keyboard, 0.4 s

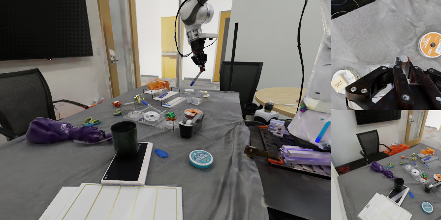R 220 111 932, 26 94 -22, -72 4 -69, 13. Camera 354, 0 37 93, 100 1 0

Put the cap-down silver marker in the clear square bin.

> d4 w5 x12
